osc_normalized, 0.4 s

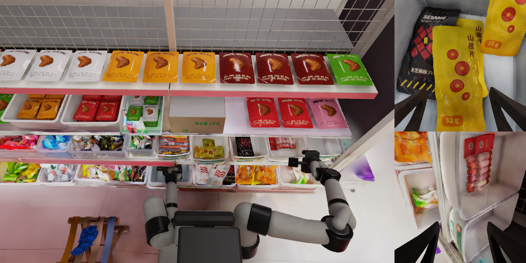R 383 -508 414, 62 0 -79, 79 0 62, 59. L 481 194 61, 65 11 -75, 18 -98 2, 77. Camera -156 21 1486, 54 1 -84, 3 -100 1

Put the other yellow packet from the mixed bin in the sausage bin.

[0.000, 0.000, 0.000, 0.000, 0.000, 0.000, -0.34, -0.002, -0.001, -0.004, 0.000, 0.000, 0.000, -0.72]
